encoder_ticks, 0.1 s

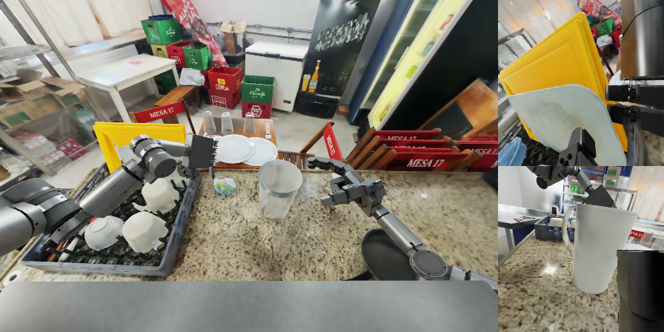R joints 100 -48 36 92 -85 -33 12, 365 -251 238, -16 94 -31, -72 10 69, 162, tips -101 4 163, -215 -173 118, -194 -199 119, -51 -80 42, -35 -101 41. L joints -143 -85 -44 72 147 59 67, 573 281 191, 40 86 -32, 90 -44 -5, 43, tips -108 54 143, -117 98 143, -95 117 144, -47 84 41, -28 103 41. Torso joints 42. Base. Camera 35 1 725, 68 -1 -73, 0 -100 1
3187,1498,2452,3097,1081,1669,2185,162,-101,4,163,-215,-173,118,-194,-199,119,-51,-80,42,-35,-101,41,422,1086,1549,2867,3720,2724,2812,43,-108,54,143,-117,98,143,-95,117,144,-47,84,41,-28,103,41,42,0,0,2048

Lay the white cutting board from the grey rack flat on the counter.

3187,1498,2452,3097,1081,1669,2185,162,-101,3,163,-215,-173,119,-194,-198,119,-51,-80,42,-35,-101,41,427,1093,1550,2890,3723,2736,2802,41,-108,54,143,-117,98,142,-95,117,144,-47,84,40,-28,103,41,42,0,0,2048
